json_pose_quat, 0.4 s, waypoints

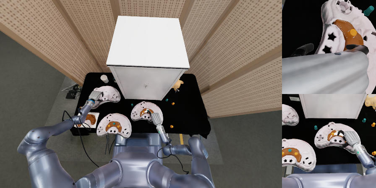R 318 -109 46, 8 63 -77, 97 11 19, 74, tips 3 89 127, -6 149 141, -14 88 86, -30 82 72, -47 87 67. L 496 354 94, -3 -20 -98, 100 6 -4, 34, tips -14 105 116, -4 133 140, 8 84 88, 24 83 75, 41 91 65. Camera 222 -24 901, 37 -1 -93, 0 -100 2
{"right": {"position": [0.318, -0.109, 0.046], "rotation": [0.181, -0.603, -0.723, -0.284], "gripper": 0.074, "thumb": [0.003, 0.089, 0.127], "index": [-0.006, 0.149, 0.141], "middle": [-0.014, 0.088, 0.086], "ring": [-0.030, 0.082, 0.072], "little": [-0.047, 0.087, 0.067]}, "left": {"position": [0.496, 0.354, 0.094], "rotation": [0.058, 0.680, 0.726, -0.082], "gripper": 0.034, "thumb": [-0.014, 0.105, 0.116], "index": [-0.004, 0.133, 0.140], "middle": [0.008, 0.084, 0.088], "ring": [0.024, 0.083, 0.075], "little": [0.041, 0.091, 0.065]}}

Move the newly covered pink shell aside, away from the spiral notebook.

{"right": {"position": [0.312, -0.108, 0.042], "rotation": [0.185, -0.604, -0.723, -0.279], "gripper": 0.080, "thumb": [0.003, 0.090, 0.126], "index": [-0.006, 0.150, 0.141]}, "left": {"gripper": 0.039, "thumb": [-0.014, 0.105, 0.115], "index": [-0.004, 0.132, 0.140]}}
